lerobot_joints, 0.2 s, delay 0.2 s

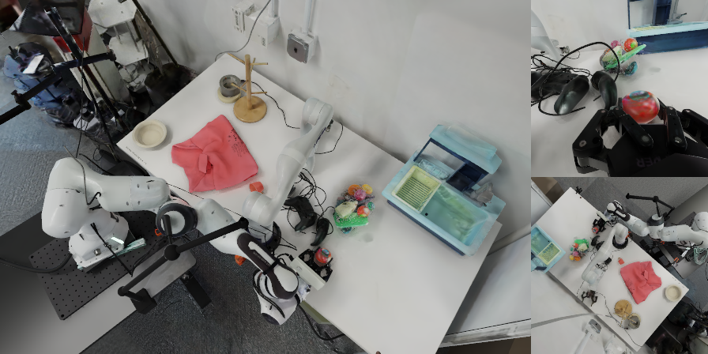R joints -33 98 -58 -52 150 97 67, 594 -599 24, 94 15 -30, 13 -99 -9, 58. Camera 194 -710 1355, 29 35 -89, 77 -64 0
{"j1.pos": -32.6, "j2.pos": 98.0, "j3.pos": -58.2, "j4.pos": -51.9, "j5.pos": 150.0, "j6.pos": 96.6, "j7.pos": 67.1, "grip.pos": 67}

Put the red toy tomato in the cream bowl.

{"j1.pos": -23.7, "j2.pos": 92.5, "j3.pos": -62.1, "j4.pos": -76.5, "j5.pos": 153.5, "j6.pos": 86.1, "j7.pos": 59.3, "grip.pos": 21}
